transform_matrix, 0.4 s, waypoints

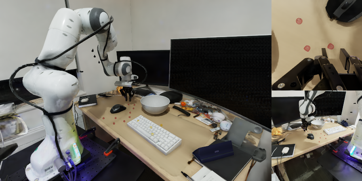R 589 108 49, 0 0 -100, -26 97 0, 30. Camera -217 -560 503, 76 56 -34, 58 -81 -4
matrix: -0.966 -0.259 0.000 0.589 -0.259 0.966 -0.004 0.108 0.001 -0.004 -1.000 0.049; gripper: 0.030

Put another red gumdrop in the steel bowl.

matrix: -0.967 -0.256 -0.004 0.589 -0.256 0.967 -0.001 0.109 0.004 0.000 -1.000 0.015; gripper: 0.031
